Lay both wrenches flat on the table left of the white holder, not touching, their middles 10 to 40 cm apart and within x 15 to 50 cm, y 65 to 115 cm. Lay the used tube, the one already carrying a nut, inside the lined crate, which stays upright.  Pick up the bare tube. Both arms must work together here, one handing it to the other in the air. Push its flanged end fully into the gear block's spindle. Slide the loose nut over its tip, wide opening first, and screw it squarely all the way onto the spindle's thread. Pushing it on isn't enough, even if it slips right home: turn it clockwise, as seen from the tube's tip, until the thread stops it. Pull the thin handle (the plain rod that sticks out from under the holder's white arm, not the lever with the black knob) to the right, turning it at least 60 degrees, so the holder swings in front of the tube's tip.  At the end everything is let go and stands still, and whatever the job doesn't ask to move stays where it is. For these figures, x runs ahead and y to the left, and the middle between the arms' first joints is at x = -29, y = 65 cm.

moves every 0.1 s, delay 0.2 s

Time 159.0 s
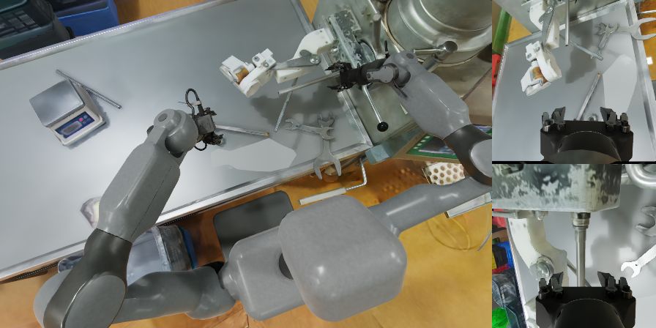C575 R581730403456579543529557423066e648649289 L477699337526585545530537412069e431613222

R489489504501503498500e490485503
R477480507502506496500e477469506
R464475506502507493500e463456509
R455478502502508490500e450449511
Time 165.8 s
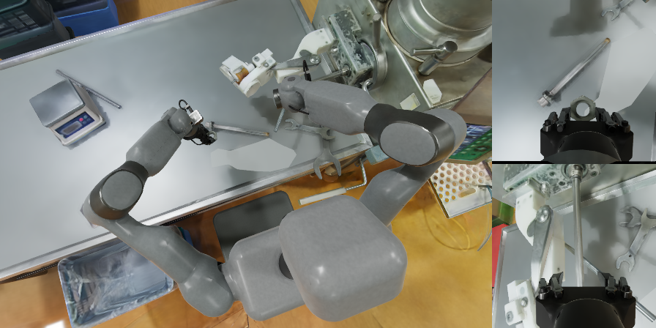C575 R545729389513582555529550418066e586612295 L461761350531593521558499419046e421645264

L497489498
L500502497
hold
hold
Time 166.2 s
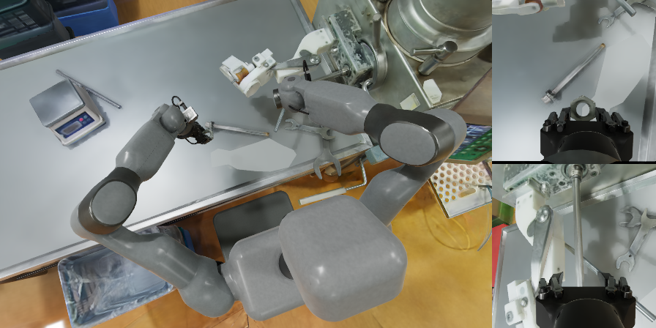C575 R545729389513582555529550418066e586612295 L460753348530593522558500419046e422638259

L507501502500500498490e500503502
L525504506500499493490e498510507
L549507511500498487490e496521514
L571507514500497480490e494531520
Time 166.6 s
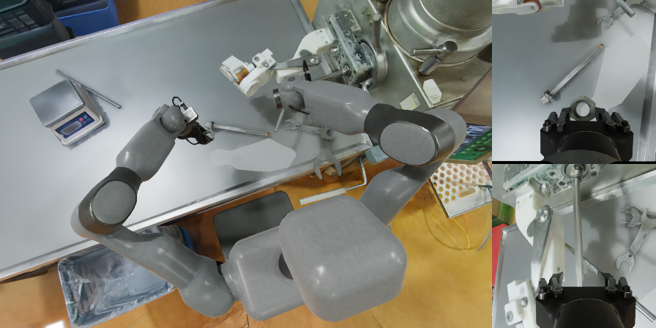C575 R545729389513582555529550418066e586612295 L462754348533592522559498419046e421639260

L587504517499495474490e493542524
L595497519497492469490e493552525
L598488521494489465490e494560524
L591480523492486463490e496567521
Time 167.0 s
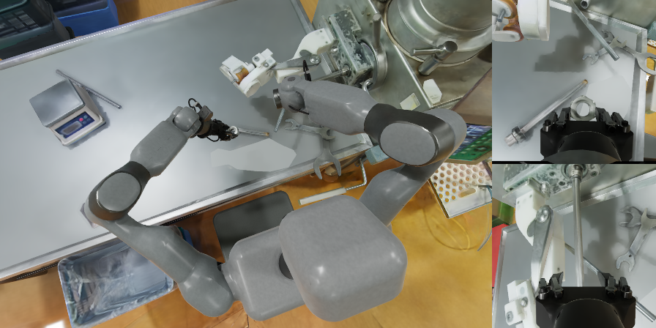C575 R545729389513582555529550418066e586612295 L498755355562575524560474424046e419656268

L578473527490483462490e497571515
L561469531486481461490e499574509
L541469535483479462490e502574503
L520475538482478464490e504572496
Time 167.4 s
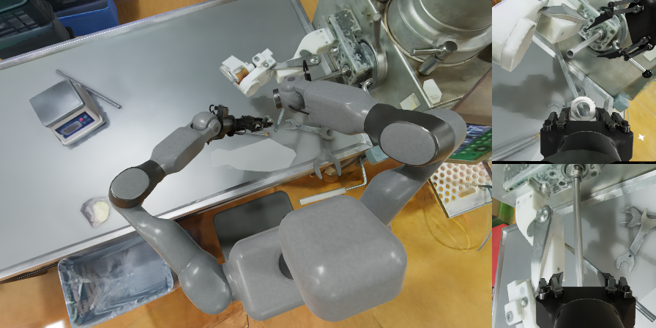C575 R545729389513582555529550418066e586612295 L528747364585543532553438442046e418679274

L503482537481479466490e505567490
L489492535480480470490e506560487
L480500532482483474490e507551485
L478504525485486478490e507542485
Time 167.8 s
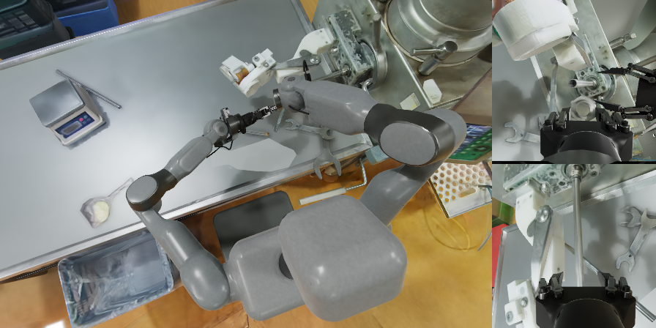C575 R545729389513582555529550418066e586612295 L535738379585510552526406477046e419707273

L479507519488489484490e505530487
L487504510493494491490e503518492
L494500505498497497490e501507497
L498498502
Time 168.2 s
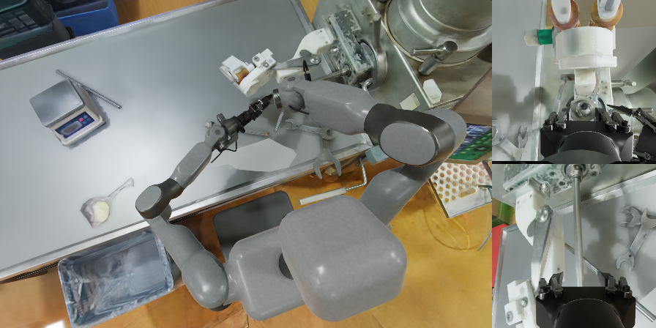C575 R545729389513582555529550418066e586612295 L528740388576500565501400499046e421722268

L499497501
L499498500
L499498500
hold
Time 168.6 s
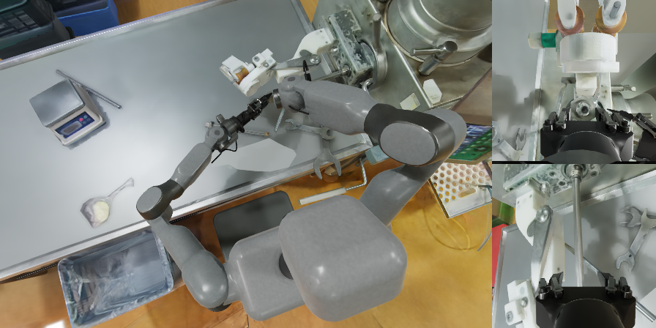C575 R545729389513582555529550418066e586612295 L527741388574500567500400500046e422723267

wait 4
L506499502
L511498505
L511498504
L509498505e510511502
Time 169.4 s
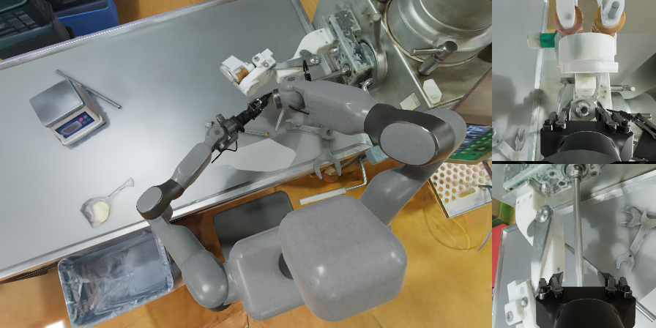C575 R545729389513582555529550418066e586612295 L528740389575500567500400500046e423724268

L510498507e512513502
L514498506
L513500505
L512501505
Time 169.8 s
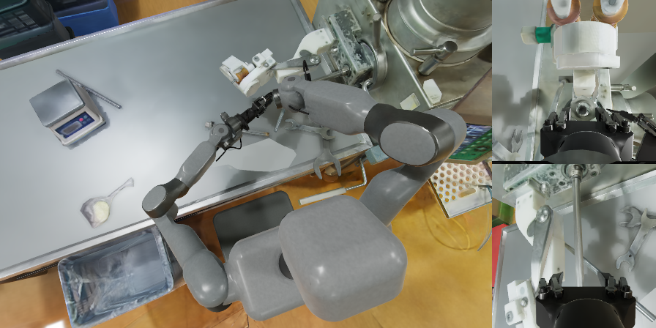C575 R545729389513582555529550418066e586612295 L533739391575499567499400500046e426727270

L512501505
L513501505e512509504
L512501505e512510503
L509500503
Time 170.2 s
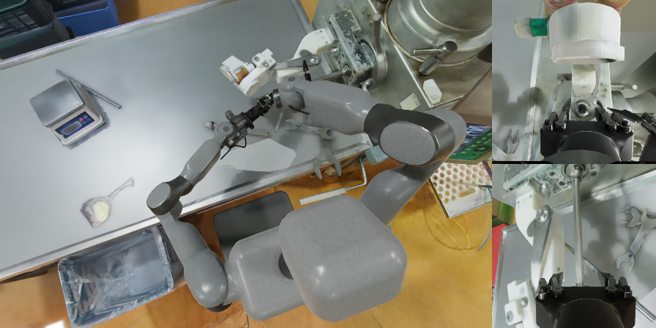C575 R545729389513582555529550418066e586612295 L537739392574500567500400500046e429728272

L508500503
L508501504
L509501503
L508501503
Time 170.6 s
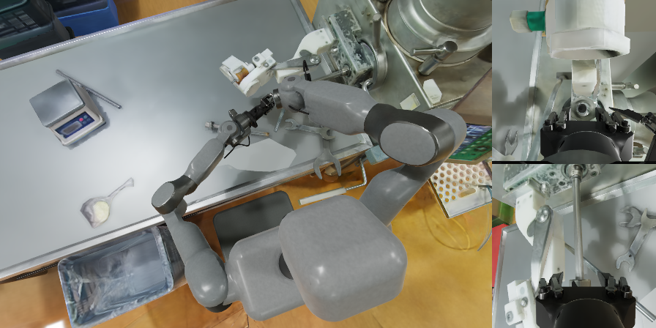C575 R545729389513582555529550418066e586612295 L541739394575499567499400500046e433730273

L507501503
L507501503
L505501502
L505500502
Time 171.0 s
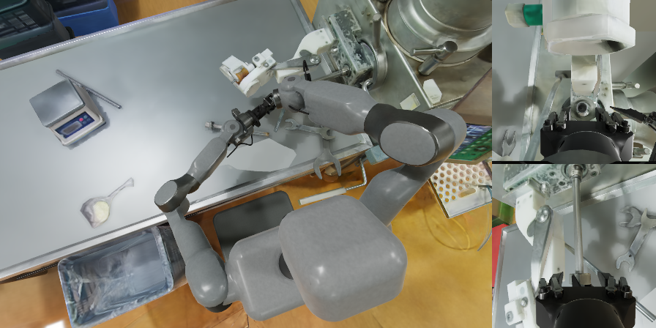C575 R545729389513582555529550418066e586612295 L543739395574499567499400500046e435730274

L506501502e506504501
L507500502e507505502
L506500502
L505500502
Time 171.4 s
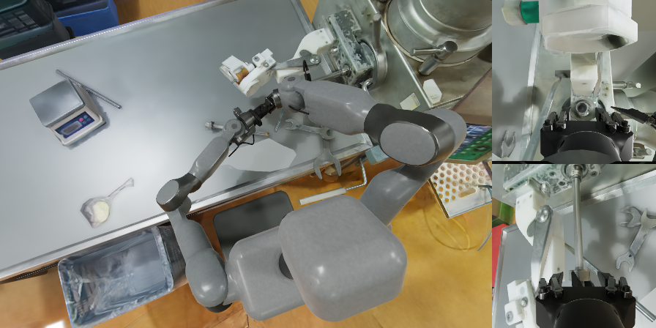C575 R545729389513582555529550418066e586612295 L545739395574500567500400500046e436731275

L506501502
L506501502
L506500502
L506500502
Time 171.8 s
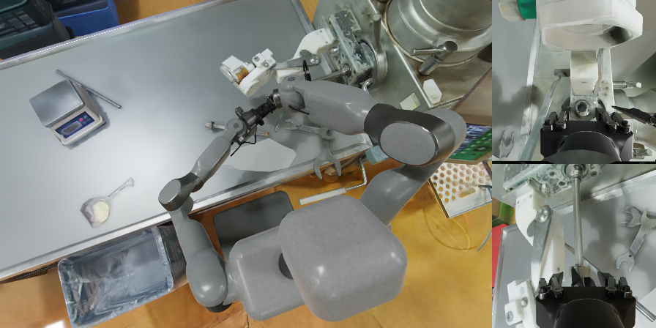C575 R545729389513582555529550418066e586612295 L547738396575499567499400500046e438731276

L505500502
L503501501
L501501501
hold
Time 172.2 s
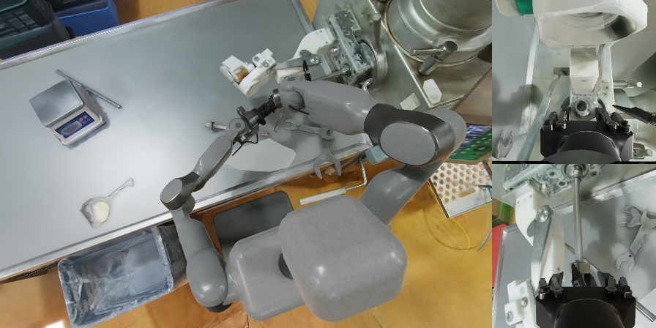C575 R545729389513582555529550418066e586612295 L548738396574499567499400500046e439731276

hold
R500505502
R500510504
R501512504
R502511504e488501502
R502510504e487500501
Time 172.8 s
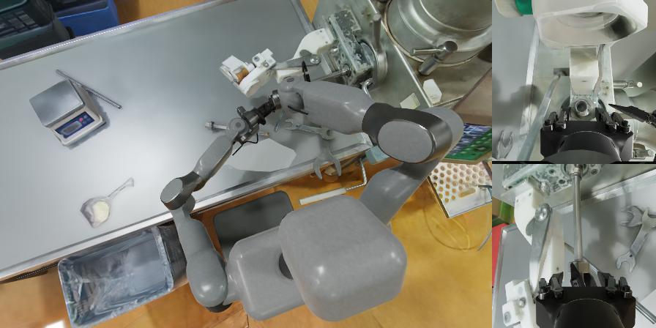C575 R544732390513582555529550419066e585613296 L548738397574499567500400500046e439731276

R503507504
R502505503
R501505503
R501505504
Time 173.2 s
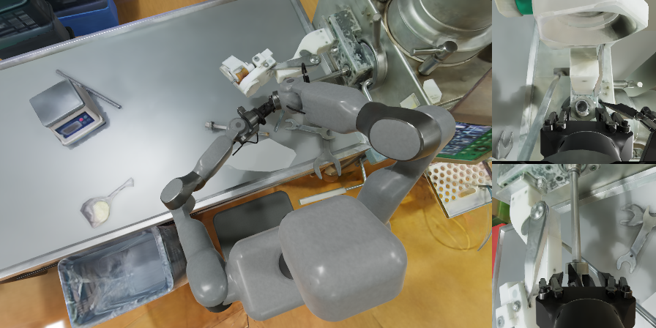C575 R545735391513582555529550418066e582613298 L548739397574500567500400500046e439731277

R501505504
R501505504e494501502
R501504504e494501502
R502504504
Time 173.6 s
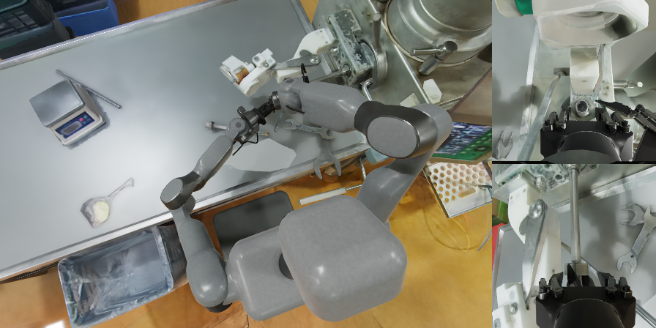C575 R545737392513583555529550418066e581614299 L548739397574500567500400500046e439731277

R501504504
R501504504
R501503504
R502503504
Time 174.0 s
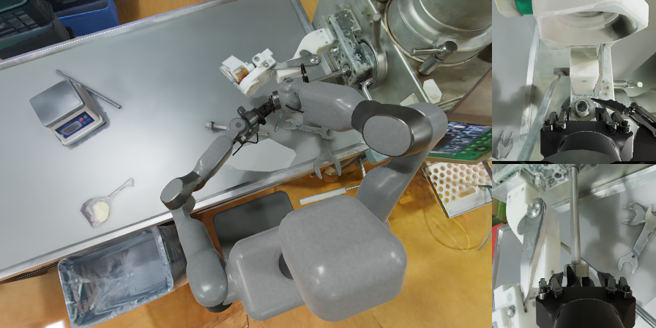C575 R545739393513582555529550418066e580615300 L548739397574500567500400500046e439731277

R502504504
R502504504
R501504504
R501503503
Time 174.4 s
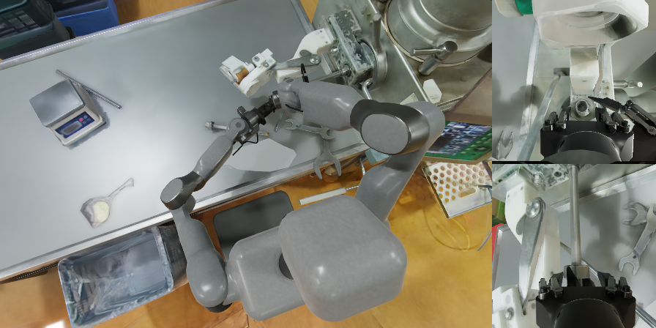C575 R546740394513582555529550418066e579616301 L548739397574500567500400500046e439731277

R501502502500500500461
R501500501500500500461
R501500500500500500471
R501502498499500500482 L498499501
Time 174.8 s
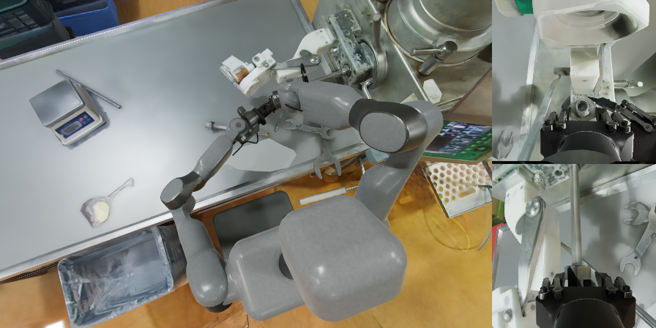C575 R546741396513582556529550419051e579616302 L549739396575500567500400500046e439731277

R501502498499500500482 L498499501
R501502498499500500482 L498499501
R501502498 L498499501
R501502498 L498499501
R501502498 L498499501
R501502498 L498499501
R501501498 L499499501
R501501498 L499499501
R501502498 L499499501
R501502498 L499499501
R501502499 L499499501500500500518
R501502498 L499499501500500500518
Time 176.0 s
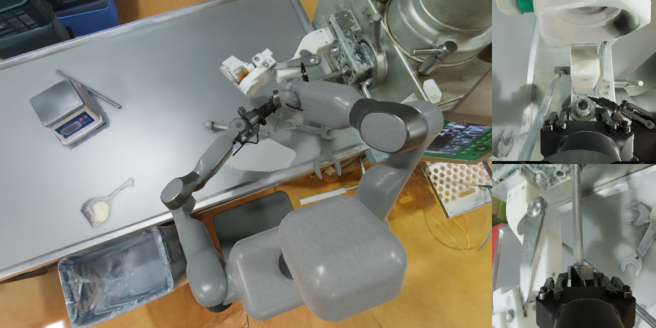C575 R546741396513582556530550419046e579616302 L549739396575500566500400500046e439731277

R501502499 L499499501500500500516
R501501499 L500498500500500499505
R501502499 L500498500
R501502499 L500498500
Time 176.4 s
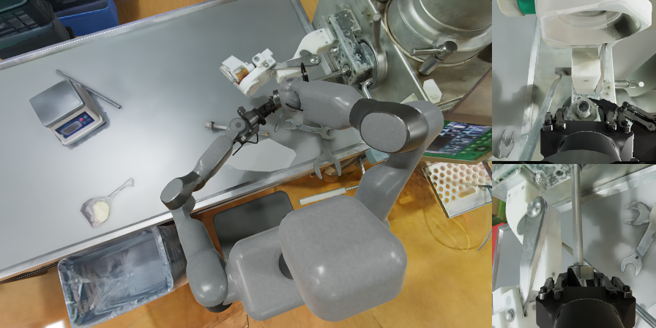C575 R546741396513582556529550419046e580616302 L548739397574500567500400500061e439731276

R501502499
R506502501 L495498498
R511501503498501499490 L489498496
R515501504 L486499495
R518499506 L483501496
R518499506499501499490 L482503496
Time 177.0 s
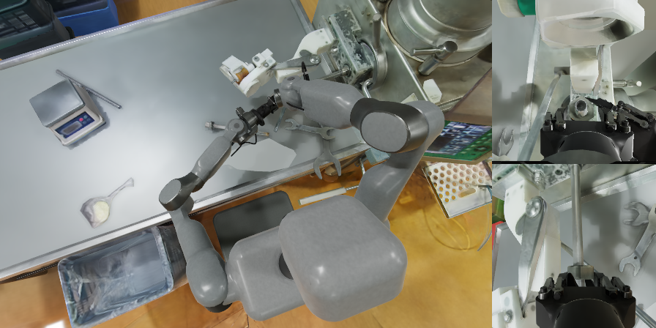C575 R547741396513583554530549418046e580616302 L547738395575499566499400500061e437731275

R518499506 L482504496
R513496509500500499490 L490508491
R513496508499500499490 L493508489
R513495509 L493508488
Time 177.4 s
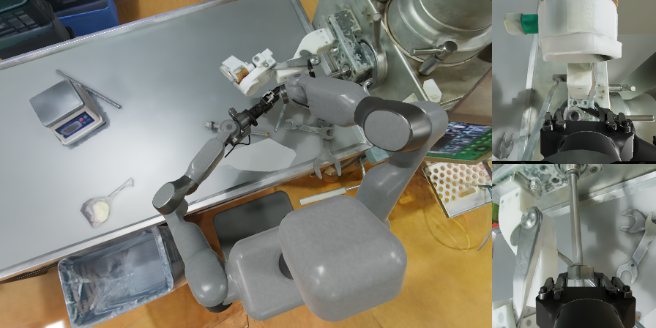C575 R553742397514585552530546416046e582616302 L538736394574498567498400499062e432731272

R514495509500501500490e511502502 L495507485
R514495509e512503503 L495506484
R513496509500501500490 L495506484
R513496508499500499490 L495506485
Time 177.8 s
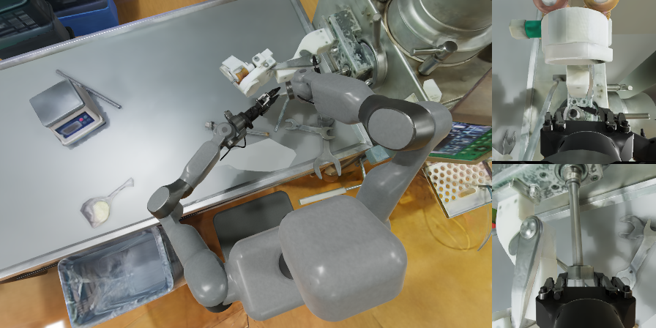C575 R558741399515585550530544415046e584617302 L534735390574498567498400499062e428731268

R514496509 L496507484e493506487
R514496509500501499490 L495507484e493507486
R514496508e512504503 L496507484
R513496509500500499490e513504503 L496506484
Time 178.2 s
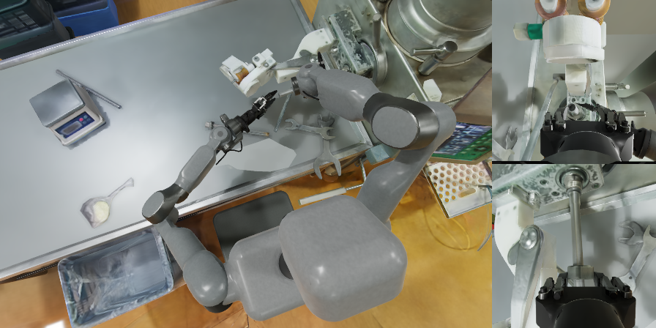C575 R562741400515586548531542415046e587617303 L531734386574498568498400499062e424731264

R512497508499500500490 L497506484
R512497508 L496506484
R514497508500501499490 L496506484
R514497508499501499490 L496506484
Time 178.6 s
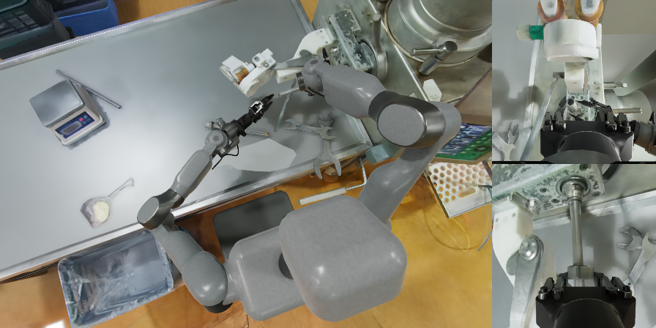C575 R567740402516587546531540414046e590619304 L527733381574498567498400499062e420731259

R514496509e511505503 L496506484
R515497509500500499490e514505503 L496506484
R513498508499500500490 L496506484e494505486
R513497508 L496506484e495505486
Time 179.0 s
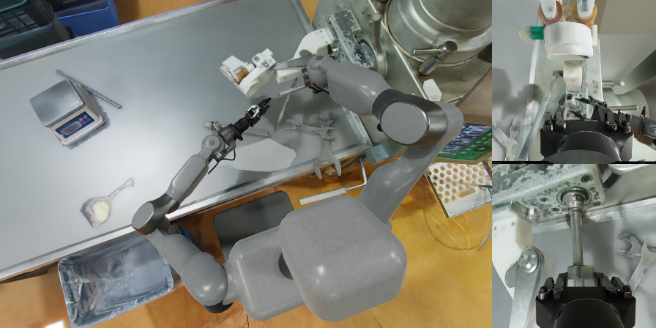C575 R572740404518588545531538413046e592619304 L524732377574498567498400499062e417731255

R515496508500501499490 L496506484
R515497508 L496506484
R514497508499500499490e510505503 L497506484
R515497508e512506504 L497506483
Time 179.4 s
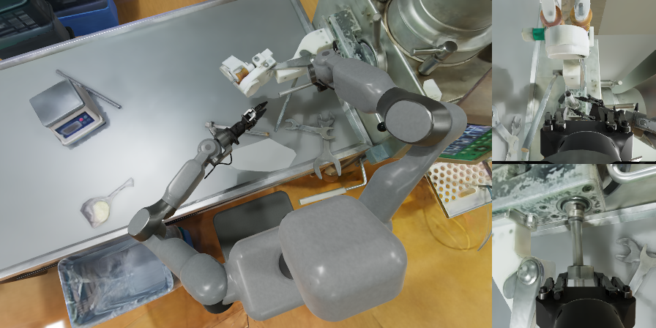C575 R577740406518589543531536412046e595621305 L520731372574498568498400499062e413731249

R513497508499501500490 L496506483
R513498508 L496506484
R515497508 L496506484
R515497508500500499490 L496505484
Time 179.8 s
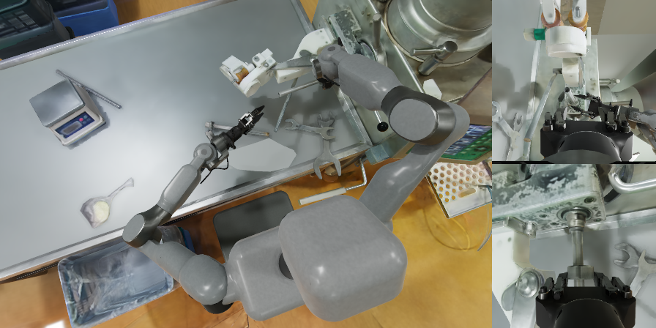C575 R581739407518590540532533411046e598622306 L517730367574498567498400499062e411730245

R515497508499501499490e511507504 L496505484e496503485
R515497508e512508504 L497505484e496503485
R513498508499501500490 L496506484
R513497508 L496506484
